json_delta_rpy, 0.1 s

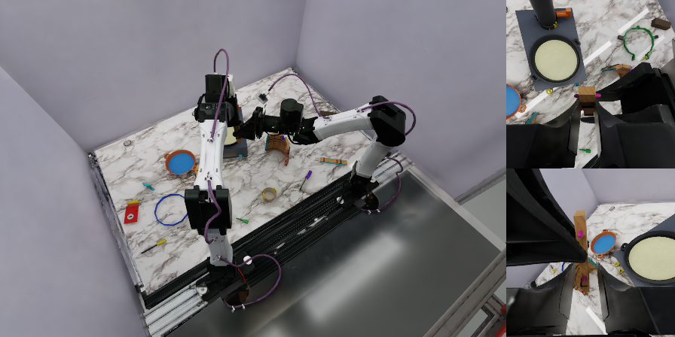R 355 31 243, 68 74 -1, 64 -59 -49, 34. L 373 34 278, 51 -56 -65, -57 -79 23, 19. Camera -183 311 940, 45 -29 -85, -54 -84 0

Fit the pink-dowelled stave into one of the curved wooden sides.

{"right": {"grip": 0.40}, "left": {"position": {"x": -0.1, "y": -0.6, "z": -0.2}, "rotation": {"roll": -0.2, "pitch": 0.2, "yaw": 0.0}, "grip": 0.06}}
